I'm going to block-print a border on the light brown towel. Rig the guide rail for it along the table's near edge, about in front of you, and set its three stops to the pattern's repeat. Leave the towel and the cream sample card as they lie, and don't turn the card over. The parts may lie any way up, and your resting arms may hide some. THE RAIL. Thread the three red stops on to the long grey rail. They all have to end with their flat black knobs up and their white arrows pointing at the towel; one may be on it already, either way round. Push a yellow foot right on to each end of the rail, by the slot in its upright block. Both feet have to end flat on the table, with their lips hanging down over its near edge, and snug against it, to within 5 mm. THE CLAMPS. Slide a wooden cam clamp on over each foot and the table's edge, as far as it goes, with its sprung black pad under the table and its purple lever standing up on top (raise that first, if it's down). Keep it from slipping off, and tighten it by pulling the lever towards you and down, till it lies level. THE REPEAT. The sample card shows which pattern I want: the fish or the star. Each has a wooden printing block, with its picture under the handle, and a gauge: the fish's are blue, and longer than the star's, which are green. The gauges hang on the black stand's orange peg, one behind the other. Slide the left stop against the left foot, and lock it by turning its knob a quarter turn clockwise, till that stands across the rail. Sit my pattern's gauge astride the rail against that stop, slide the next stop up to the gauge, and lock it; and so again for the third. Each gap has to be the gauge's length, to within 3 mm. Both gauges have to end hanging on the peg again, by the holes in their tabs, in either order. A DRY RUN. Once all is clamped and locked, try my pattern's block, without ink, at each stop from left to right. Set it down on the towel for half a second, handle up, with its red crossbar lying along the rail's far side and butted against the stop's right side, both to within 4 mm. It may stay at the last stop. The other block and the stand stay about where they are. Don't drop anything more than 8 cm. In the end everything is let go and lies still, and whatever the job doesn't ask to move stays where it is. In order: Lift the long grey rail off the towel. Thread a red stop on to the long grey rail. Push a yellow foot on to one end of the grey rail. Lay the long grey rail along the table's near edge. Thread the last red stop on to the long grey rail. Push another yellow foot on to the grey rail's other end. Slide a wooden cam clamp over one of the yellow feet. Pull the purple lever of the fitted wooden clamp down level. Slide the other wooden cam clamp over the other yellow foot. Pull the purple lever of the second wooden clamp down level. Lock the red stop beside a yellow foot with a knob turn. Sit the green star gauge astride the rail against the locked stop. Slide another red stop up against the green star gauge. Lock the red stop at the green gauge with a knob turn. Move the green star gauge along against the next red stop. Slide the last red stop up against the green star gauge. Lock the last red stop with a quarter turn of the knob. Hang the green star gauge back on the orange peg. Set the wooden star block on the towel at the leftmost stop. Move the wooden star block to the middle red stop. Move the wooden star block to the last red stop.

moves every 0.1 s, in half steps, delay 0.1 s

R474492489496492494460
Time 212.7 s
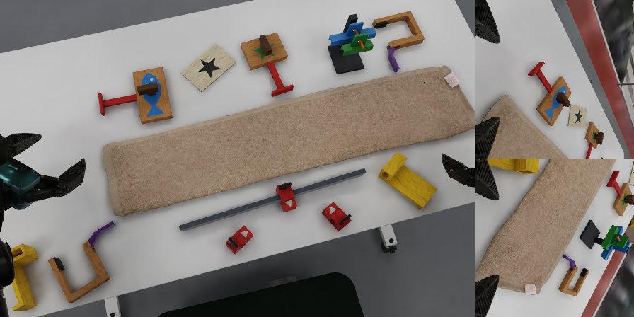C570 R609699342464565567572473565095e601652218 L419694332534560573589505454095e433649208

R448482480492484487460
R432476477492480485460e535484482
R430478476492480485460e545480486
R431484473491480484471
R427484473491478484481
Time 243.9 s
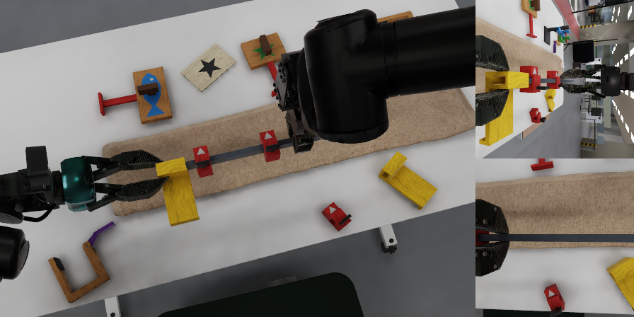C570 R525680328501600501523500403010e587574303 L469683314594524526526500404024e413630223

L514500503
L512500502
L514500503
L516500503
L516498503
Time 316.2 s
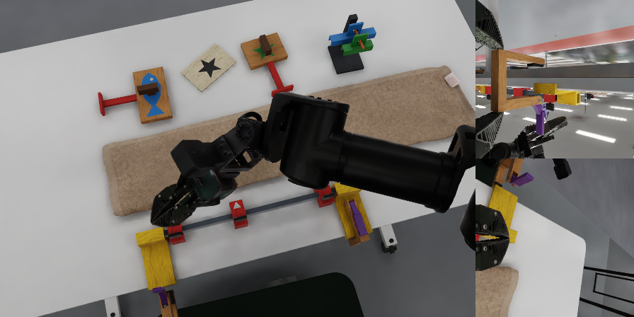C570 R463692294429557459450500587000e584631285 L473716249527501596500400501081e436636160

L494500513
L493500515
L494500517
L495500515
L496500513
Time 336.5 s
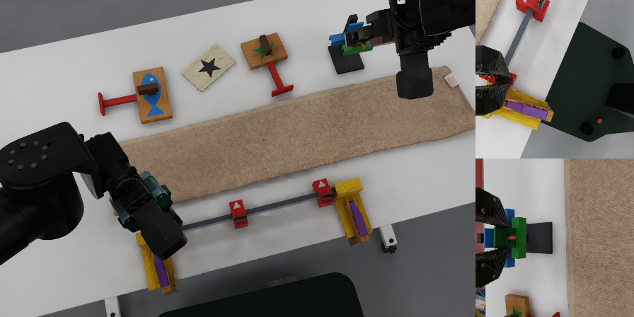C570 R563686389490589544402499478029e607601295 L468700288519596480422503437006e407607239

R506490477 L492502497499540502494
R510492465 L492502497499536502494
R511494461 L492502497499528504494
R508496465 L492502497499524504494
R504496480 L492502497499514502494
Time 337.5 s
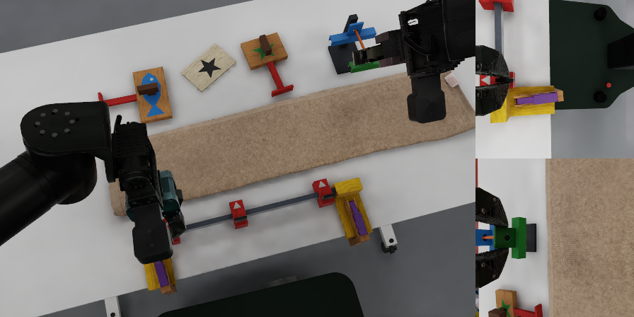C570 R565684377490590543403500478029e619602288 L468700288508596474403502477006e414607249

R504496487 L492502497499510502494
R504496489 L492502497499510502494
R503496492 L492502497499508502494
R501496496 L492502497
L492502497
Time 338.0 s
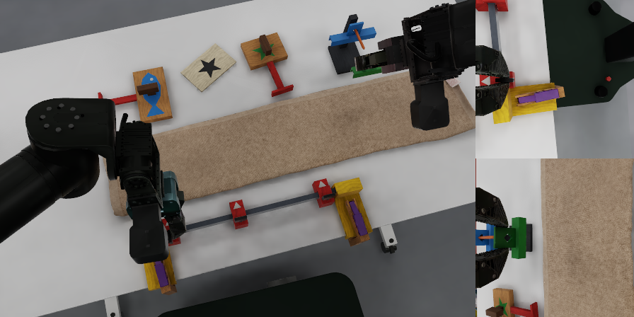C570 R566684375490590543403500478029e622601287 L468700288507596474401503484006e416607251

L492502497
L492502497
L492502497
L492502497
L492502497
L492502497
L492502497499500504514
L492502497499500504514
L492502497499500502512
L499502497500500500505
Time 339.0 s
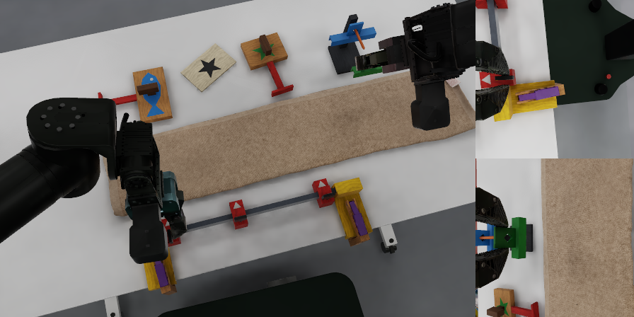C570 R566684375490589544402500478029e622601286 L467700288505596473401501484016e416607251

hold
hold
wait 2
R482502484 L494472506
R463502466 L484444511
R463504466 L484446516
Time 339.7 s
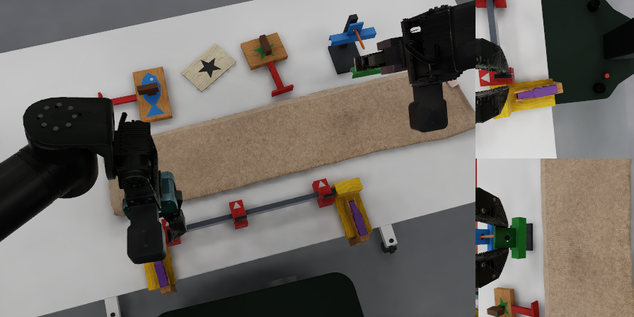C570 R564684373490589544402500479029e622602286 L467697287505596472401501484019e415606250

R461504464 L464466507
R455502458502498501490 L452480492
R444504447 L436484489
R446504448 L437484487
R445504450 L462490494
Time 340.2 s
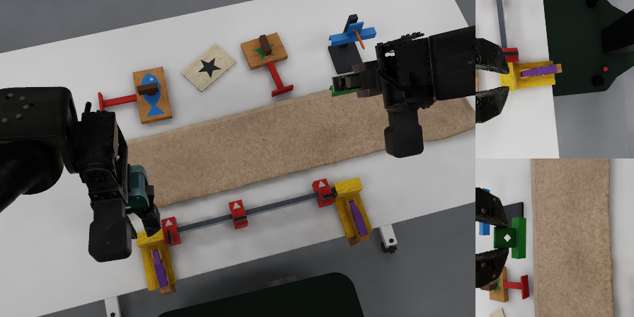C570 R553684363490589545402500478029e623605285 L456690286505596473401501485019e410602246

R439504448 L487496502
R440506446502496501490 L501498503
R441506444e485532495 L503498503
R443508445e482536496 L503498503
R439504448 L501498503
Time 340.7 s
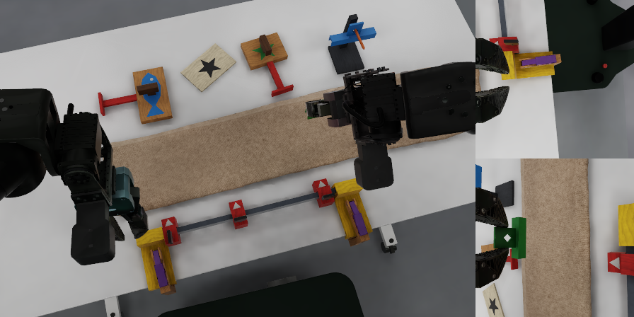C570 R540685350490589545403500477029e620610284 L452690286505596473401500484019e408601244

R441502449
R441504449
R442506447502496501490
R443506445
R443506445
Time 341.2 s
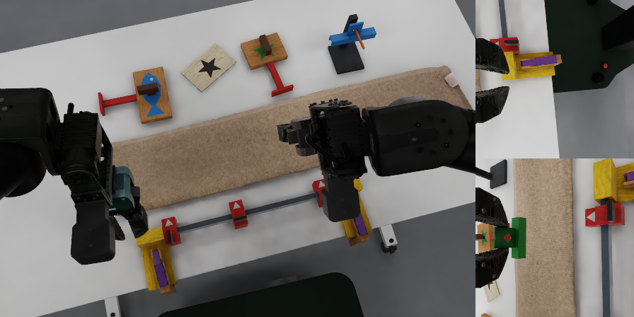C570 R527685338489588546403500477029e614617284 L452690286505596473401501484019e408601244

R440506446
R440504446
R441506444502496501490
R443504445e456538492
R443506443
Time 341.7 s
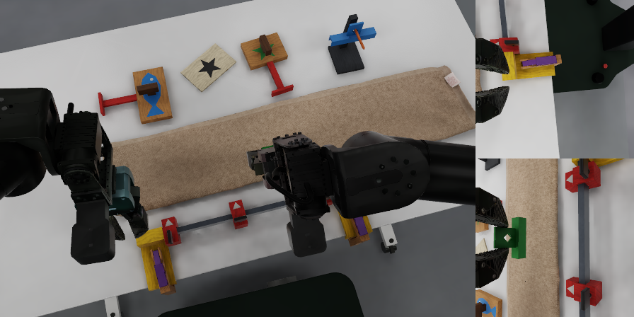C570 R513685326489587547403501476029e605624284 L452690286505596473401501484019e408601244

R440504446
R441504449
R443506445
R444506447502498501490
R442504447
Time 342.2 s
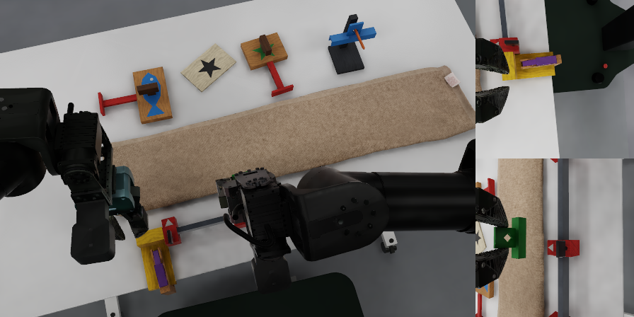C570 R499686314488587548403500476029e593632283 L452690286505596473401501484019e408601244

R444506446
R447504451
R455504458500496500490e456506500
R463504465e463500502
R480502483
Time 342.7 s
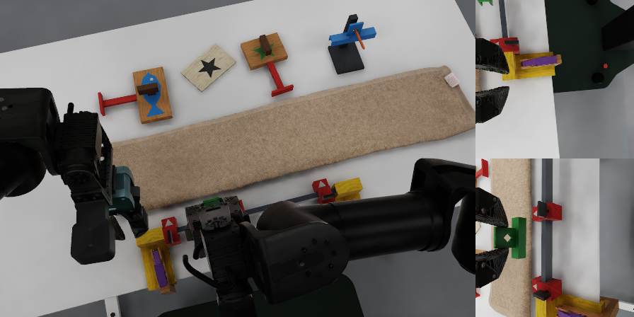C570 R487687302487587548403500474029e581637281 L452690286505596473401501484019e408601244

R484500486
R483500488
R480500483
R484502484e480492508
R485502487e482488511
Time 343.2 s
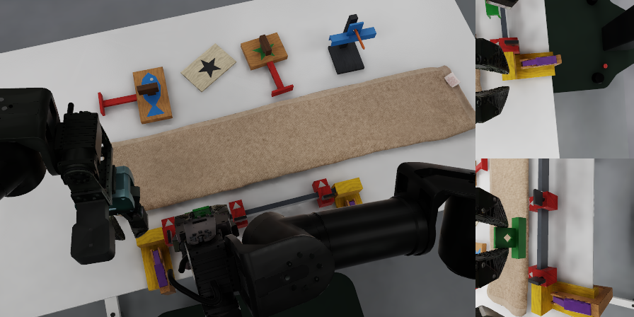C570 R483687298487587548403500474029e577637280 L452690286505596473401501484019e408601244

R486500491
R487500489
R487500489503500499490
R492500493
R496502494e494490511
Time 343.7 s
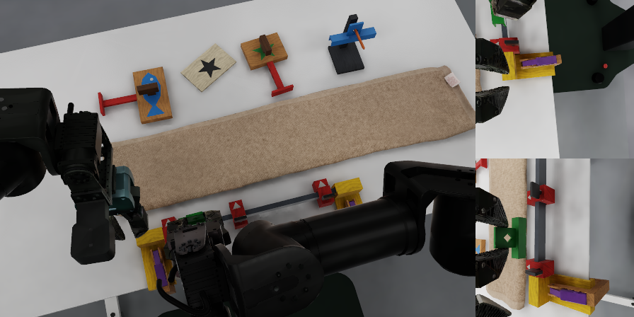C570 R481687296488587549403501474030e573636281 L452690286505596473401501484019e408601244

Re498488512
hold
hold
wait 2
R501518492
R501532485499498502490
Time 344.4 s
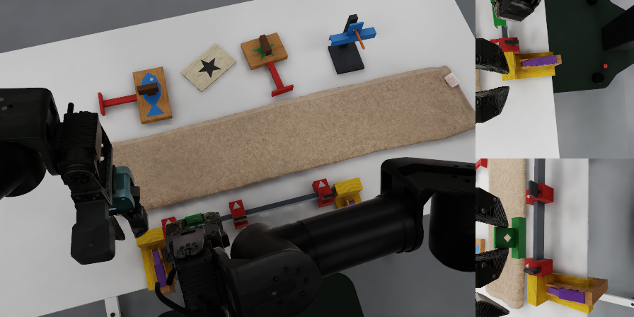C570 R480687296488586549403501474030e573635282 L452690286505596473401501484019e408601244

R504538482
R506526489
R501518503
R498514512
R500510513
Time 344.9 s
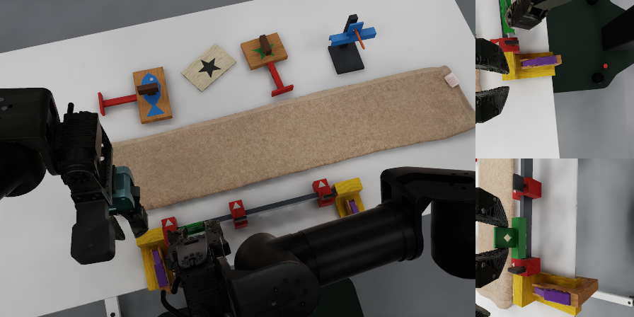C570 R480694294486587548404500473030e573637280 L452690286505596473401501484019e408601244

R497510508e496490511
R496510507e494488511
R497512508
R497512503
R494512498
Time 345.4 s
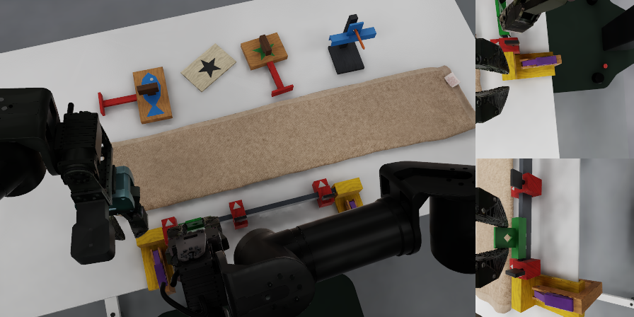C570 R480696296487586548404500473030e573635282 L452690286505596473401501484019e408601244

R494508498
R498504499
hold
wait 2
R500500500499502502514
R500500500499502502514
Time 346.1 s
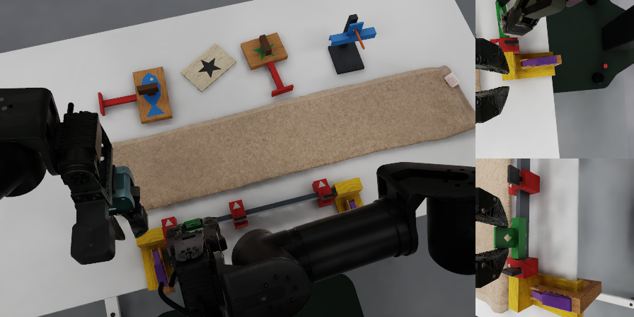C570 R479697296487587548404500474030e572636281 L452690286505596473401501484019e408601244

R501500498500500500512
R500500500500500500506
hold
hold
hold
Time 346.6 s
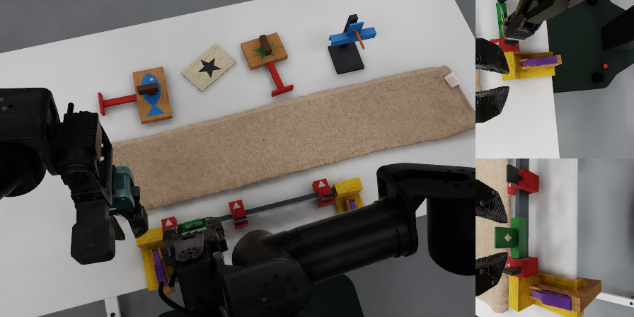C570 R479697295487587548403500474042e572636281 L452690286505596473401501484019e408601244

hold
R507474485500496500500
R513448473501492498500
R511450474500492500500
R515474494498480499500
R523494506497468495500
R530498518498464493489
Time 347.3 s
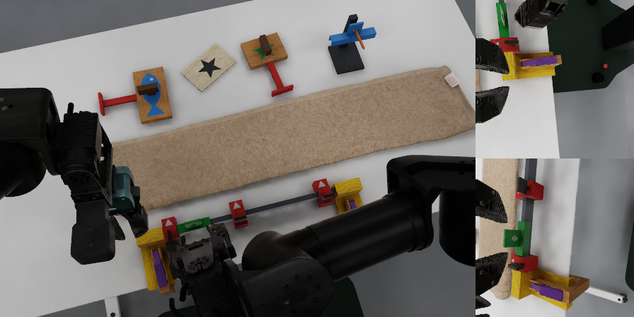C570 R481690290483587546406500465042e575634284 L452690286505596473401501484019e408601244

R528498518498464493489
R530500518498464493491
R528502516498464493500e537444534
R530502518498464493500
R530502518498462493500
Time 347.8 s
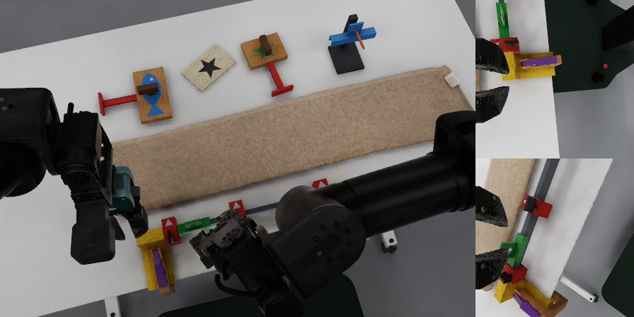C570 R487691293474590536423503436032e586622292 L452690286505596473401501484019e408601244

R532502519498462493500
R531502521498464493500
R531502521500464494500
R529504520501464492500
R529504520499464491500
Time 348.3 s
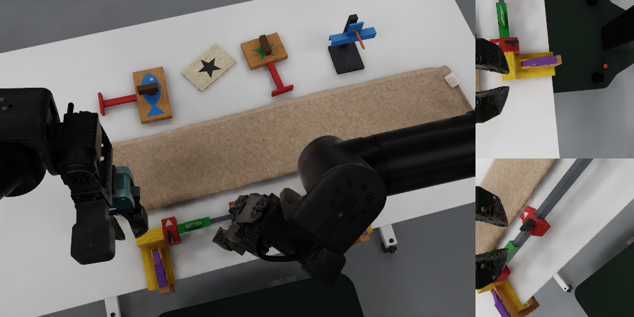C570 R495692295468592521453504412032e593609298 L452690286505596473401501484019e408601244

R529502520498464493500
R530502523500464494500e511476506
R530504518498464493500e509480503
R526502517498466493500
R527500522500466494500
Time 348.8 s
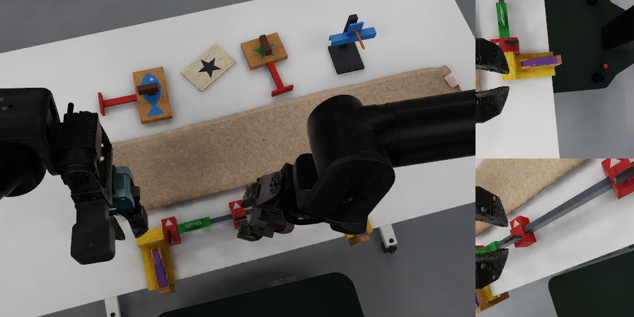C570 R502693298468595507486503401032e595602300 L452690286505596473401501484019e408601244

R518500515499480496500
R518500510499482496500
R517502506499476496500
R520502511499476496500
R513502506499488497500
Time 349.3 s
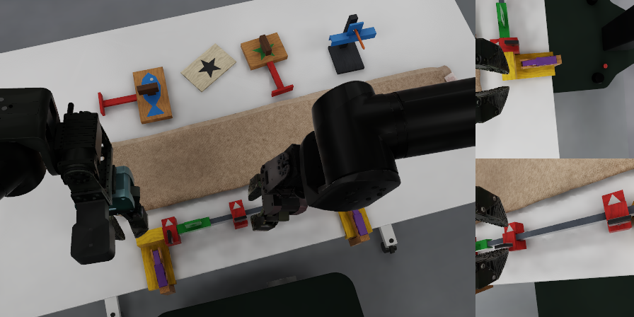C570 R506694300471596499509502400032e595596301 L452690286505596473401501484019e408601244

R512502508501490498500
R513502504499484497500
R515502507499482497500
R514502509499482496500
R511502506501488498500
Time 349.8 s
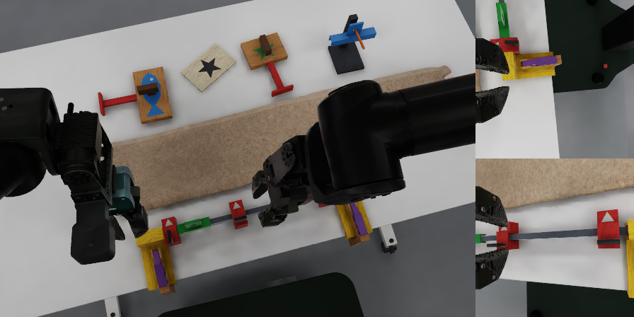C570 R509694301474596494523500403032e596592301 L452690286505596473401501484019e408601244

R505500504
hold
hold
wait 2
R489522501500502500500
R477546499
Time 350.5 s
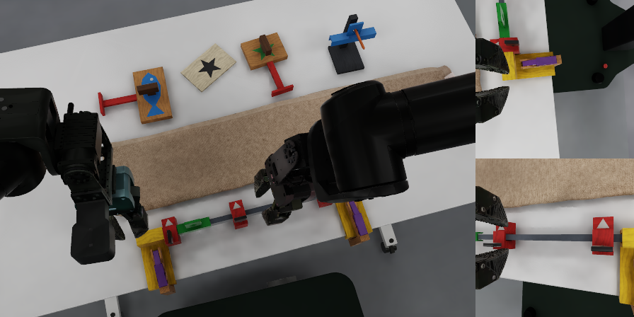C570 R510695302474596494526501403032e596591301 L452690286505596473401501484019e408601244

R479552493
R486546491
R487538494
R487534494
R481522494
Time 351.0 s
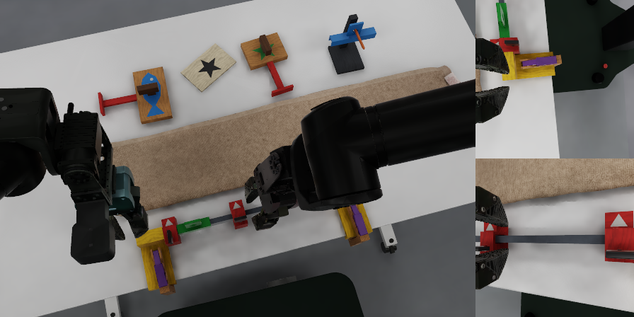C570 R505705301474596494525501403032e590597302 L452690286505596473401501484019e408601244

R477512492
R461504489
R452500486
R454500487
R465500490
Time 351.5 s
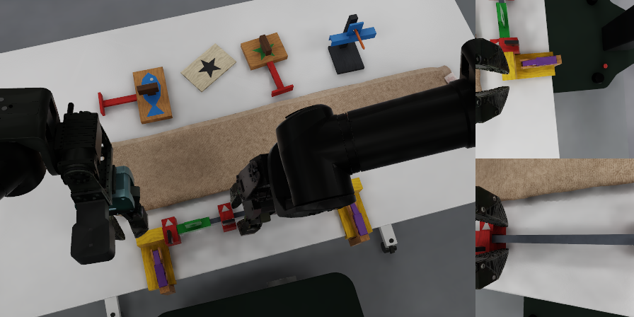C570 R498707299474596494525501403032e583600302 L452690286505596473401501484019e408601244

R477500494
R483500494
R503478499
R520454504
R513450500
